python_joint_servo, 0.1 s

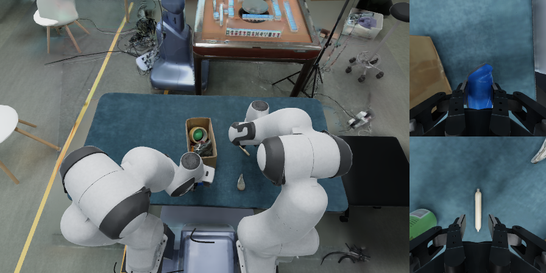R joints -2 11 6 -141 -2 152 101, 481 -210 77, 0 0 -100, -65 76 0, 36. L joints -11 -7 -30 -172 2 172 10, 264 45 66, 13 -2 -99, -98 14 -13, 32. Camera -114 -19 1136, 51 3 -86, 6 -100 0
right.servo_j([-0.031, 0.197, 0.109, -2.458, -0.039, 2.651, 1.765])
right.gripper.move(0.036)
left.servo_j([-0.185, -0.128, -0.529, -3.010, 0.038, 3.004, 0.181])
left.gripper.move(0.032)

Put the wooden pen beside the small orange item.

left.servo_j([-0.001, -0.061, -0.641, -2.999, 0.261, 3.052, 0.019])
left.gripper.move(0.031)
